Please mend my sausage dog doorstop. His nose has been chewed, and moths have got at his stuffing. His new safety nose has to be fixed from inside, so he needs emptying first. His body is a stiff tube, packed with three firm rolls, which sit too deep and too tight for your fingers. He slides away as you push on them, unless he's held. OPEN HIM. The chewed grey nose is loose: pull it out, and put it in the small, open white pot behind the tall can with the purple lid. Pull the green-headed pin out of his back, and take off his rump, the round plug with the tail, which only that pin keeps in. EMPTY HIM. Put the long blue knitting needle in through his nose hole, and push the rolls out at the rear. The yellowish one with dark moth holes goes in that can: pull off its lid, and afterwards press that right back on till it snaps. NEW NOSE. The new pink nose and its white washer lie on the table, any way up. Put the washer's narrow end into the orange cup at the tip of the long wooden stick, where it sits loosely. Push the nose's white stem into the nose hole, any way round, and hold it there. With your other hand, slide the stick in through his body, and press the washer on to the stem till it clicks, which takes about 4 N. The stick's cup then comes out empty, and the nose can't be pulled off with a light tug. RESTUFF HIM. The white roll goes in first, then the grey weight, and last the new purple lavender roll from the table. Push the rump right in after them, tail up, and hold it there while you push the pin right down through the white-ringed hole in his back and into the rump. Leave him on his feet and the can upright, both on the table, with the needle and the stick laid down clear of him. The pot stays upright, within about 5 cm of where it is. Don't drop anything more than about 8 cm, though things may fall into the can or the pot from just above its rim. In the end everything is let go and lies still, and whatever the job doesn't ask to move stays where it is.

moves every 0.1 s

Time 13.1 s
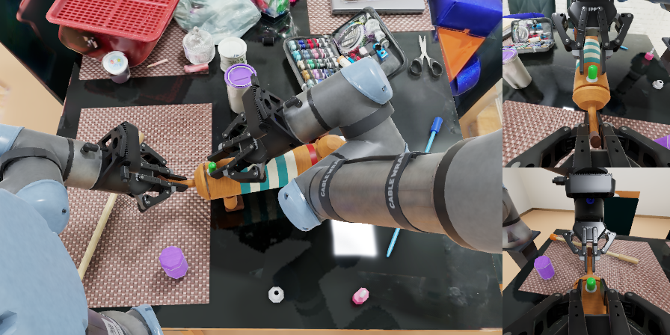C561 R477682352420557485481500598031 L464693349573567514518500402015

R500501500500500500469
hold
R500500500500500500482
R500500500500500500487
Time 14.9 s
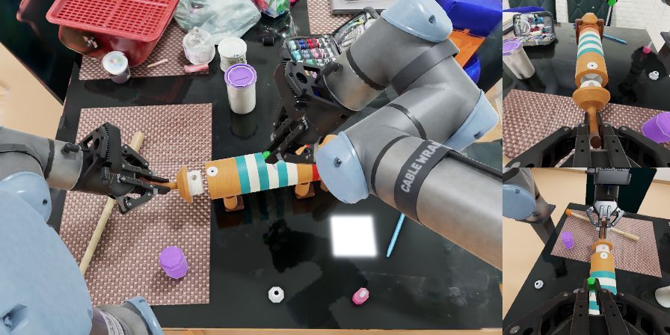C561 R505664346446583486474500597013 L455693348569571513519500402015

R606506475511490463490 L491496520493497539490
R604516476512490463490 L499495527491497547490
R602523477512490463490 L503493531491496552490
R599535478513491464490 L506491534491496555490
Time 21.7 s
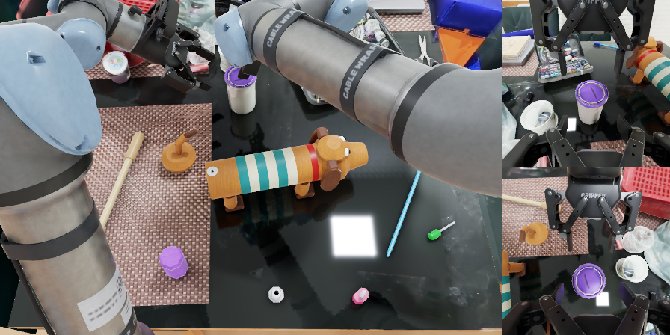C561 R489680411469595500501500600087 L477689411577564496494500400079

R494533497 L535546498500514500500
R494530498 L534543498500512500500
R494526498 L533538497500510500500
R496519499 L529530497500506500500
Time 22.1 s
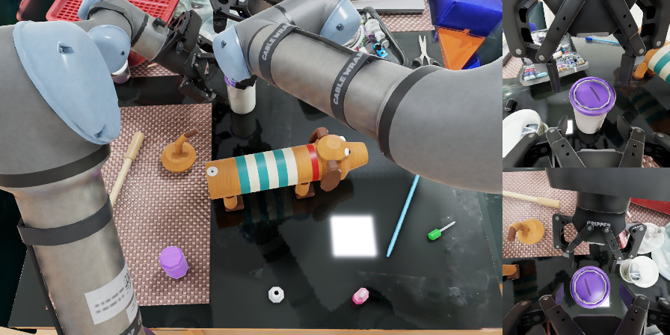C561 R488687410469595500501500600087 L485699411576564488484500401079

R497513499 L525524497500504500500
R499508499 L518516497
R500504499 L512510498
R500503499 L507505499
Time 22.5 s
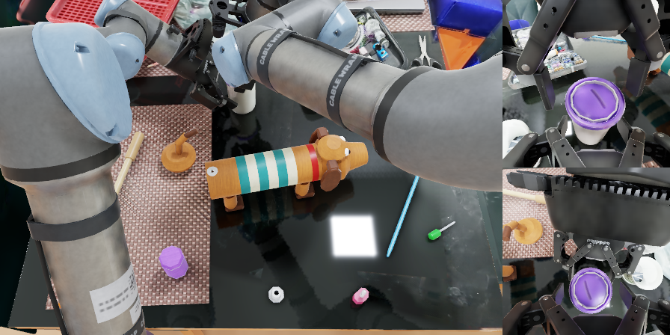C561 R487690410469595500501500600087 L490703410575564486482500402079

L503503499
R500501499500500499460 L502502500500500500460
R500500499500500499460 L500501500500500500460
R500499500500500499460 L500501500500500500460
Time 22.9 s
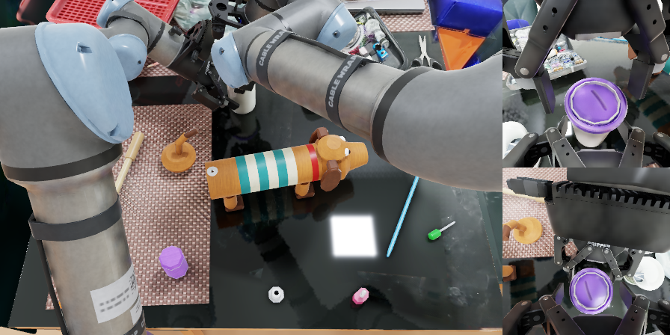C561 R487690410469595500501500600081 L491704410575564486482500402071

hold
R500499500500500500460 L499500500500500500460
R500499500500500500460 L499500500500500500460
R500499500500500500460 L499500500500500500460
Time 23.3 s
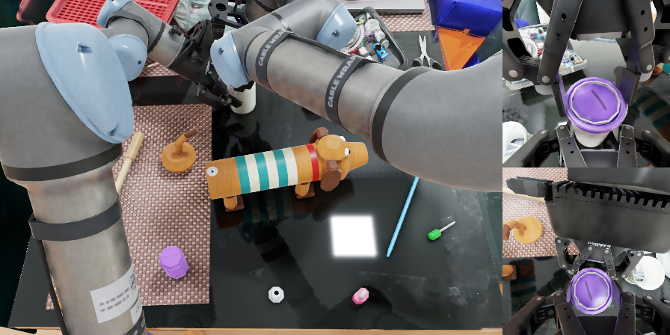C561 R487690410470595500501500600066 L491704410575564486482500402061

R500499500500500500460 L499500500500500500460
R500494500
R500489500
R503481500
R506472499
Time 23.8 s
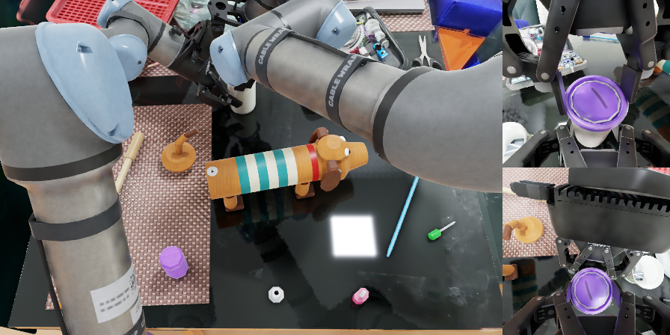C561 R488689410470595500501500600066 L491704410575564486482500402061

R519477492
R533485485
R549501475
R562516467
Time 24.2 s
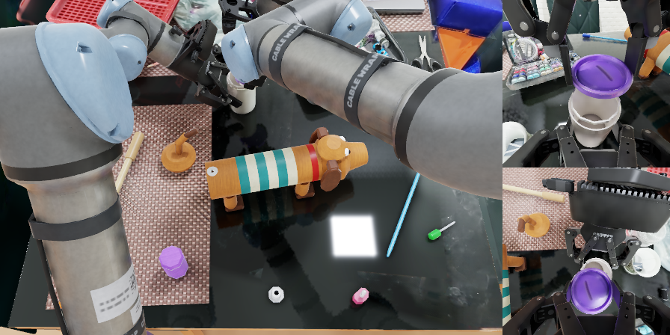C561 R495686407470595500501500600066 L491704410575564486482500402061

R557538470 L499500500500500500517
R548556475 L499500500500500500517
R532568483 L500500500500500500517
R520575490 L500500500500500500517
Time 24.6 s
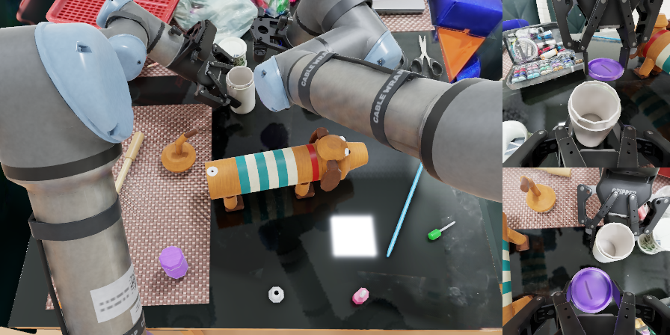C561 R506697401470595500501500600066 L490704410575564486482500402071

R511566494 L500499500500500500513
R505554497
R503535499500500501516
R501521499500500501516
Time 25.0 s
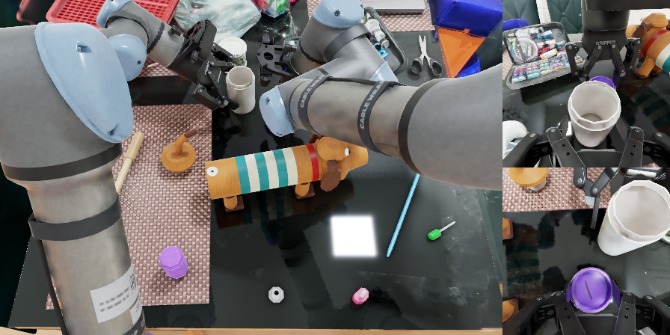C561 R508711400470595500501500600066 L490704410575564486482500402078

R501511500500500501516
R500505500500500501516
R500502500500500501514
hold
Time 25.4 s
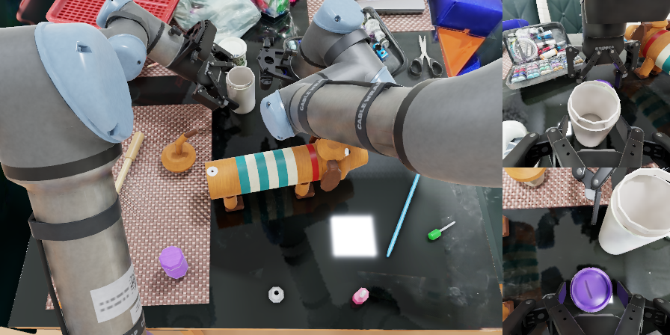C561 R508713399469595500501500600081 L490704410575564486482500402078

hold
hold
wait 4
R504493500 L496496501
R507487500 L491491502
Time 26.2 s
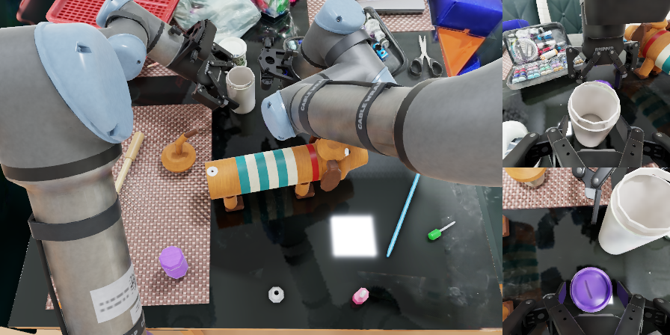C561 R509713399469595500501500600081 L490703410575564486482500402078

R519469500500497501480 L478477503
R530451500500494502480 L467464504
R549444499500484506460 L462449493500497501486
R565440498500476509460 L461437481500495501486
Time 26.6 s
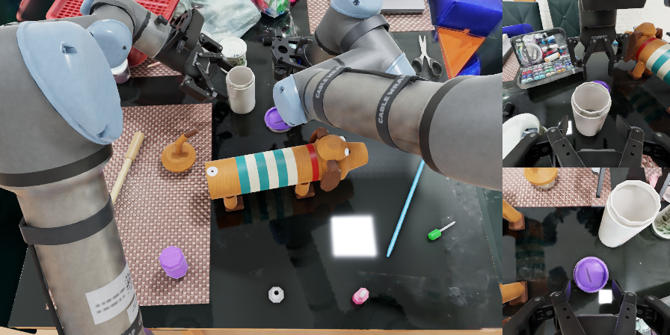C561 R516704399467594498495501600065 L484695410575564487482500402077

R582454497499468512469 L466430464500492502474
R594467496498464514476 L472428450500490502474
R602480495496461515489 L476435436500489503487
R607487495495460515500 L478443427500488503488
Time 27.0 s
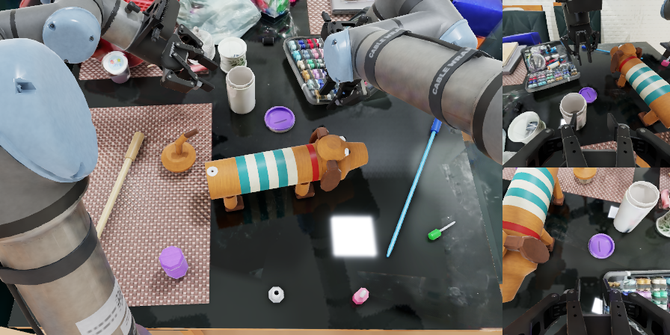C561 R537695399460591485466501594038 L476678400575566493490500401052

R610495494493459515500 L477461418500487503500
R611499493492459514500 L476476411500487503500
R611502493491459514500 L476497410500487503500
R612505493490459513500 L477514411499487503500
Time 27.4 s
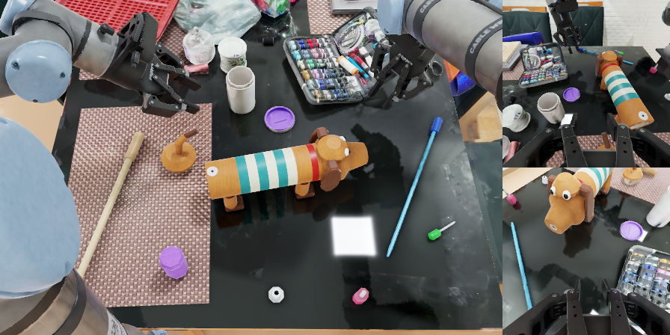C561 R564695398459584465436501577038 L471671379574568501501501400051

R607508493489461512500 L479536417499487503500
R603510493489463510500 L481553423499487503500
R584509494491470508500 L483563432499488503500
R566508495492476506500 L485567438499489503500
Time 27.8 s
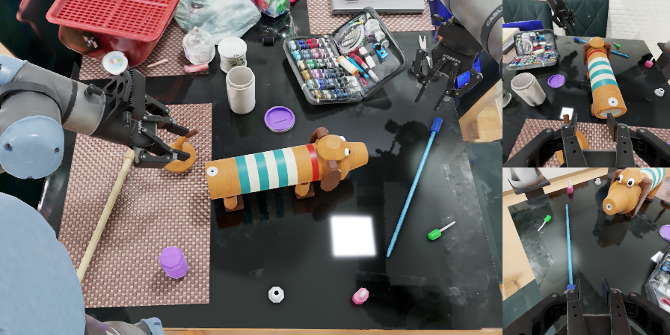C561 R588697397466577446416501554038 L466681361571570508511500401051

R543505496495484504500 L488557451499491502500
R526503498497490502500 L491546462500493502500
R514502499498495501500 L495530475500495501500
R507501500 L497518485500497500500
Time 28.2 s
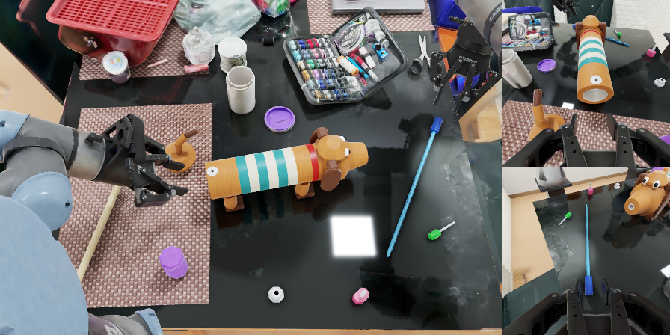C561 R596698396470575440411500545038 L463693351570571512517500402051

R503500500 L499510492
L499505496
L500503498
L500502499
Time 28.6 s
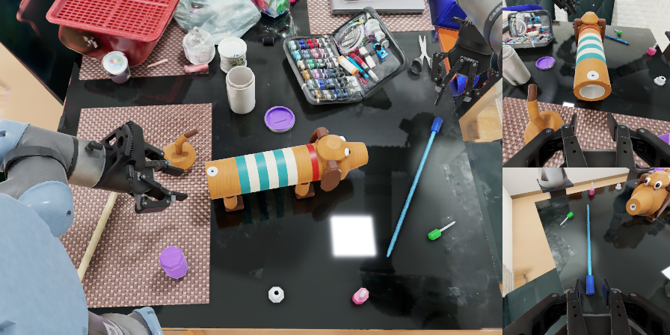C561 R597698396470574440410500545038 L463694350569571513519500402051

hold
hold
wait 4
R500505500 L506499501
R500511499 L512499502
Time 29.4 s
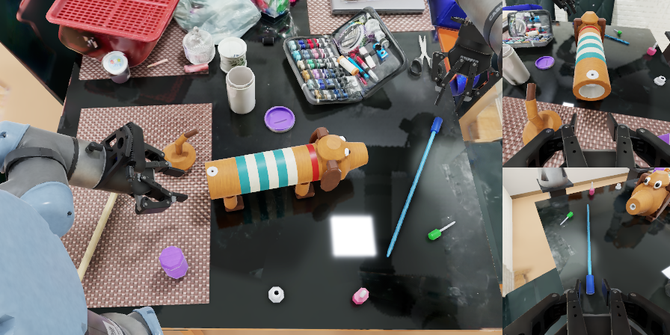C561 R597699396470574440411500545038 L464695349570571513519500402051

R498520497 L520500503
R497528494 L527500504
R496530491 L529500504
R495529489 L529500504
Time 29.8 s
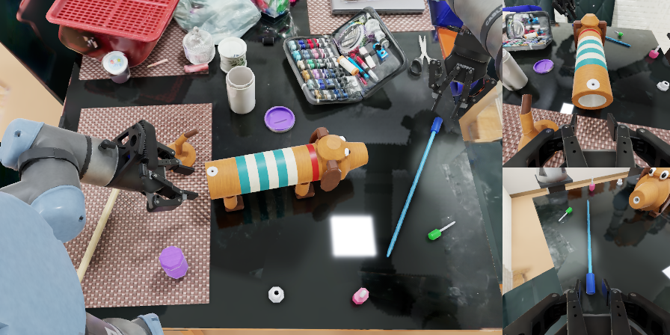C561 R596704395470574440411500545038 L469695351570571513519500402051

R494526488 L521500503
R494522488 L514500502
R495515491 L508500501
R496509494 L504500500
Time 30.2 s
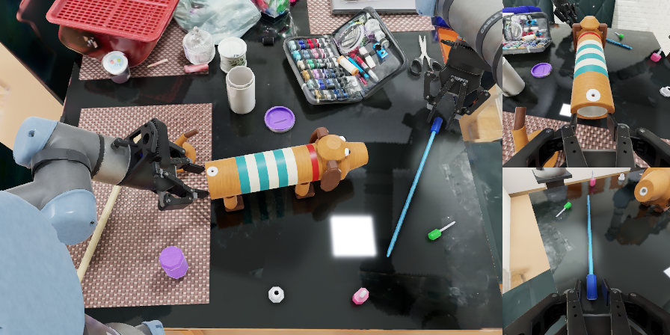C561 R595710392470574440411501545038 L473695351570571513519500402051

R498504497 L502500500
R499501499
R499500500501500500463
R499499500501500500463
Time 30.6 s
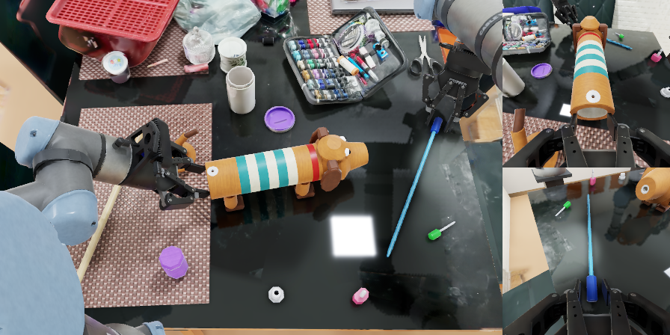C561 R595711392470574440411501545038 L474695351570571513519500402051

R500499500500500500463
hold
R500499500500500500476
R500499500500500500485
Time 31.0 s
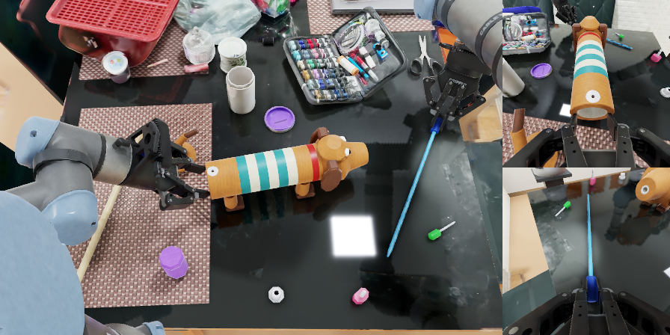C561 R595710392470574440411500545016 L474695351570571513519500402051

R500500501500500500485
R500500501500500500485
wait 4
R501494499
R502488498500501500490
R517480491500510501490
R532473485500519501490
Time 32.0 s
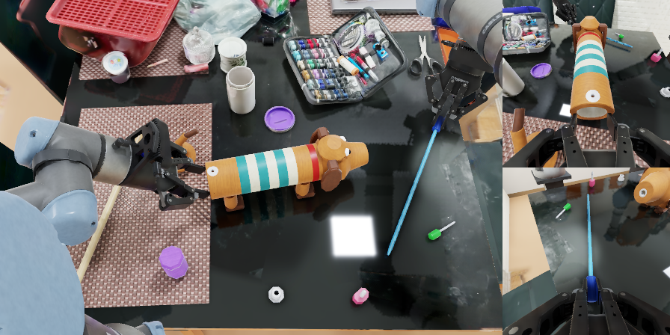C561 R596708391469574441412500547016 L473695351570571513519500402051

R553471474500532501490
R570471466499542501490
R582471460499549501490
R589472457499553501490
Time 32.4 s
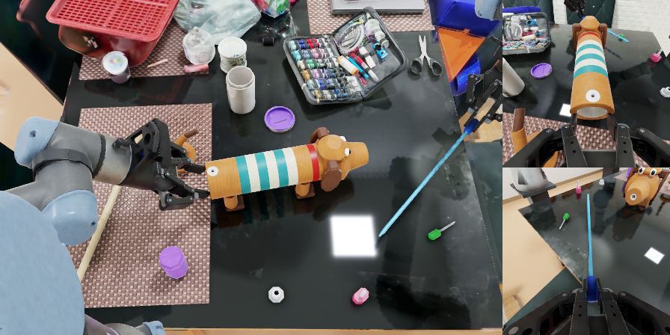C561 R611701384451574453431500572016 L473695351570571513519500402051

R587473460499553501490
R582474465500552501490
R560479483500542501490
R539483500500534501490
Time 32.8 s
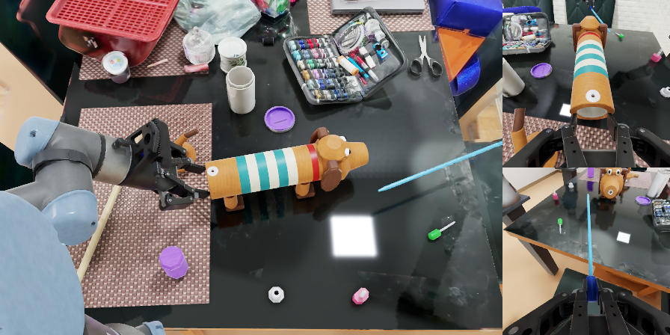C561 R630695377436573477466500594016 L473695351570571513519500402051

R517489513500522500490
R503493520500513500490
R498496517500507500490
R497497512500504500490
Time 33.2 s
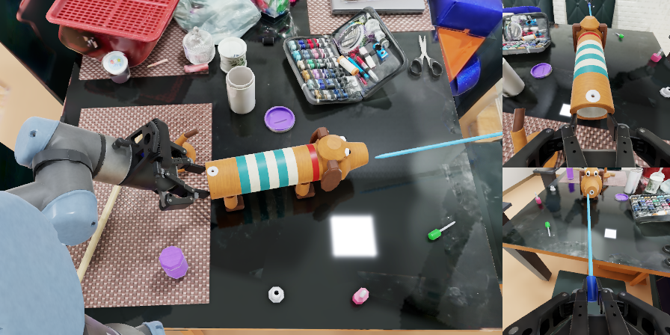C561 R633693380433573486480500598016 L473695351570571513519500402051

R497499507
R498500504
hold
hold
